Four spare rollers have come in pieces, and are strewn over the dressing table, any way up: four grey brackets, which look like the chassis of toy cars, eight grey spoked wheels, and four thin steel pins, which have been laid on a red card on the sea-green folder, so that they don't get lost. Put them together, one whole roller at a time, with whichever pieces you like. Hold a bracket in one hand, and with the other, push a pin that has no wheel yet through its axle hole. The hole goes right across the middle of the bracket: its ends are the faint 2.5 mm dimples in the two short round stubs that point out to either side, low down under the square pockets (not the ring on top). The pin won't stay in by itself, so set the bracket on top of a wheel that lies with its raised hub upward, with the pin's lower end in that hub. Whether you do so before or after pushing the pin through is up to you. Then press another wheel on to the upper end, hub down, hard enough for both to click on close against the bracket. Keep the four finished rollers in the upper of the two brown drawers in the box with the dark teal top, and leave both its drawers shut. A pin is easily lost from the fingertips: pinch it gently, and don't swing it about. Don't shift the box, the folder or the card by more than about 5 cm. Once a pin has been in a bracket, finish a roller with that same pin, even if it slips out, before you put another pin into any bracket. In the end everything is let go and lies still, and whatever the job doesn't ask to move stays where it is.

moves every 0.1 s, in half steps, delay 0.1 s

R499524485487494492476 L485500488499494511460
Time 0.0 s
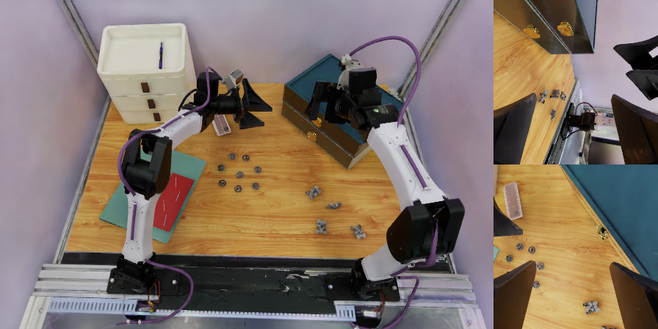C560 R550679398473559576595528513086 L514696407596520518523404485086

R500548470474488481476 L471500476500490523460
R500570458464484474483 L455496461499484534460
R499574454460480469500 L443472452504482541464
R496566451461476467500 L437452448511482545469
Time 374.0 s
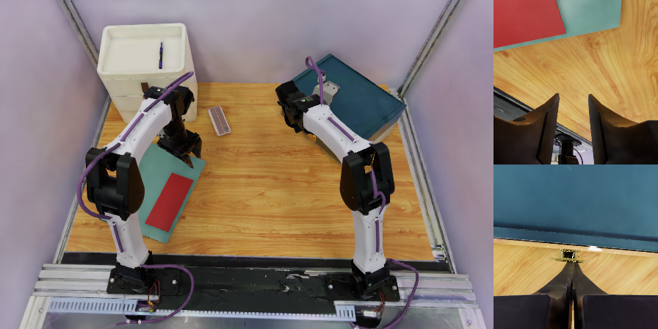C560 R554709410555562556573497431000 L456712375500600500553500585032

R502492518506496506500
R500492517505496507500
R500492517505498507500
R500492517505498507500
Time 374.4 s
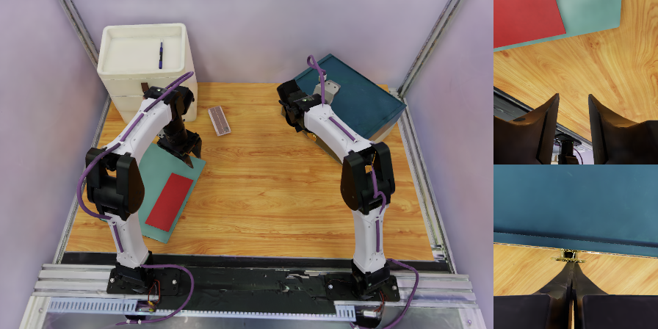C560 R555709410555562556573498432000 L456712375500600500553500585032

R501492515506498506500
R501492515506500504500
R504492511505500502500
R505492509
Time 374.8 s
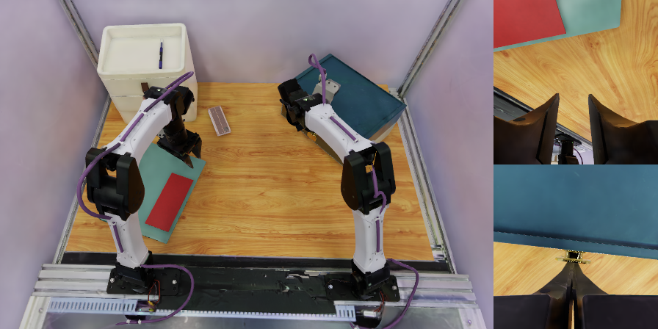C560 R554709411552564557574500433000 L456712375500600500553500585032

R506492506
R506492506
R508492506
R508492504
R506492504
R506492504
R506492504
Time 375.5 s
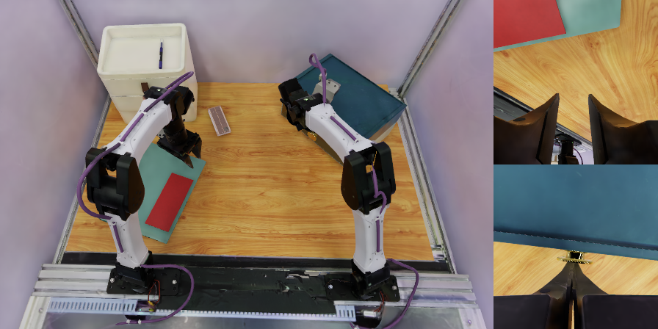C560 R554709412551564557574500433000 L456712375500600500553500585032

R505492502
R504494501
R504494501
R504494501
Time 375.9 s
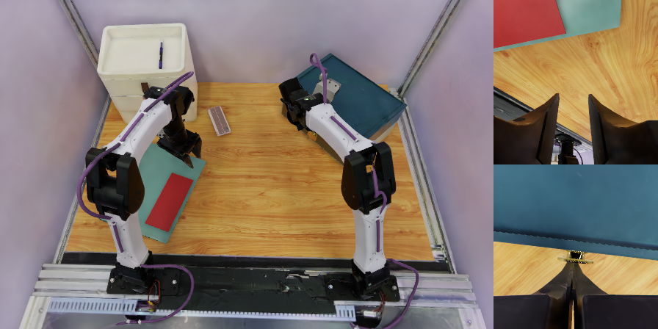C560 R554709412551564558574501433000 L456712375500600500553500585032

R504494501
R504494501
R504494499
R504494499
R504494499
R504494501
R504494499
R483494481502502499540
R464494464502502499540
R451494451499502498540
R453504451496498499522
R447516444488494502518
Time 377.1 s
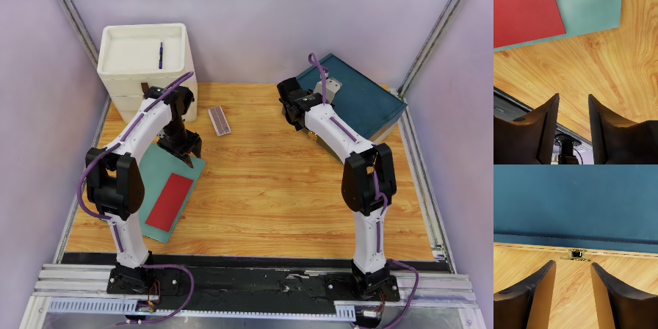C560 R554704411556558559570505429051 L456712375500600500553500585032

R439524441484490503509
R439528439480490505500
R439530439480490505500
R444530443479490505500
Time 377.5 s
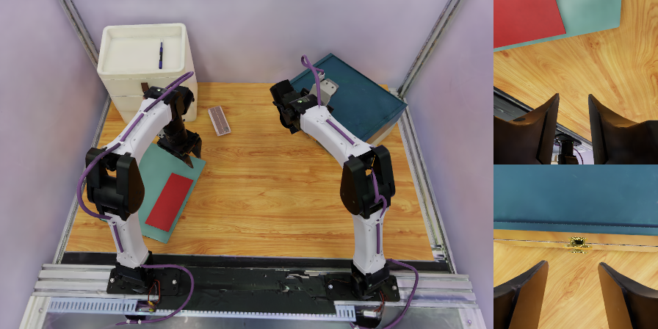C560 R550703408557556560570506429059 L456712375500600500553500585032

R449528446480490505500
R451524449480488505500
R450526447480488505500
R448526448480488505500
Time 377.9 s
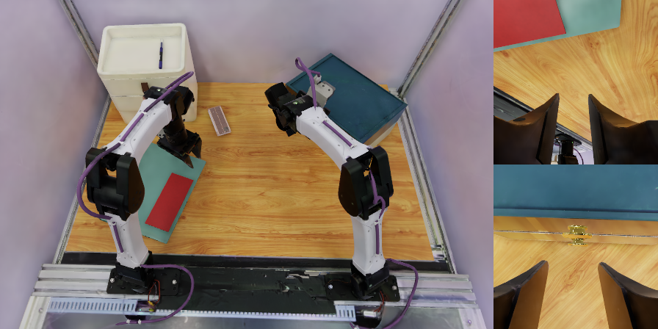C560 R548703406557557560570506429059 L456712375500600500553500585032

R453526451480488505500
R459526455480488505500
R462528458480490505500
R465528459480490505500
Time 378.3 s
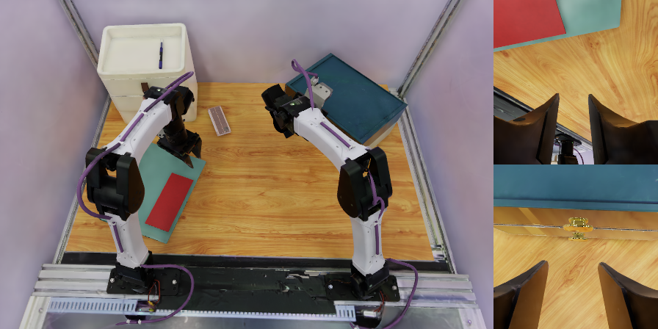C560 R546703405557557560570506429059 L456712375500600500553500585032

R465528461480488503500
R464530462480488503500
R467528465480488505500
R476526472483492506500
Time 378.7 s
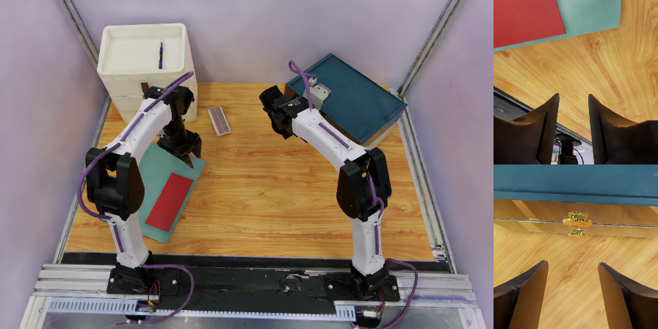C560 R543703402555558560572503430059 L456712375500600500553500585032

R487522481487496505500
R497516491492498503500
R499510496
R498508501
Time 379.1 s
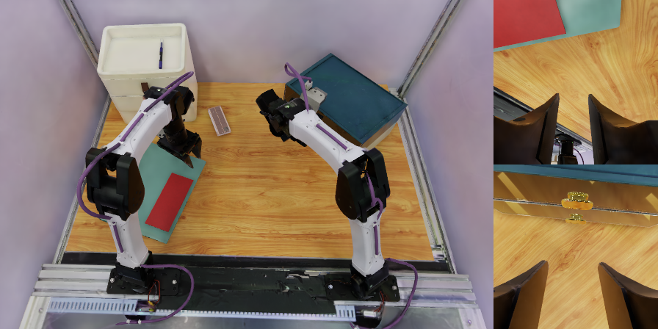C560 R542705400553562558573501432059 L456712375500600500553500585032

R501506502
R503504501
R503504501
R503504501
R503504501
hold
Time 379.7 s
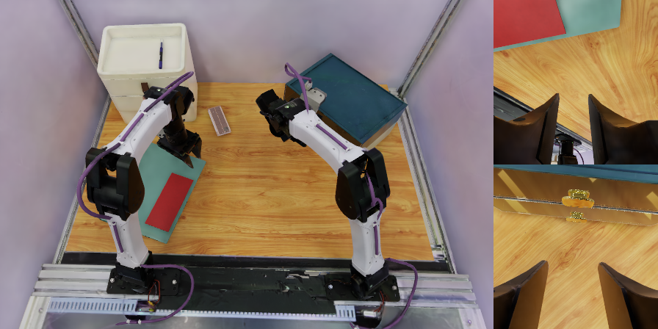C560 R541706400553563557573501432059 L456712375500600500553500585032

hold
hold
hold
hold
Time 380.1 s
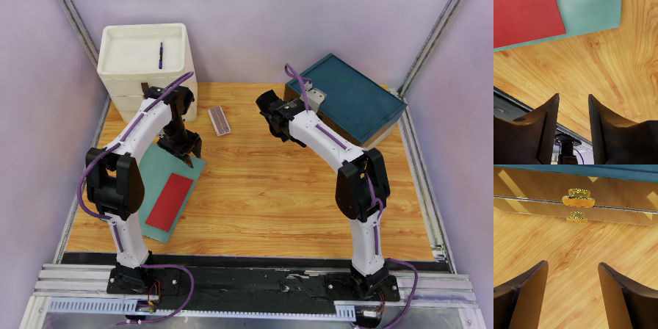C560 R541706400552563558573501432059 L456712375500600500553500585032

hold
hold
hold
hold
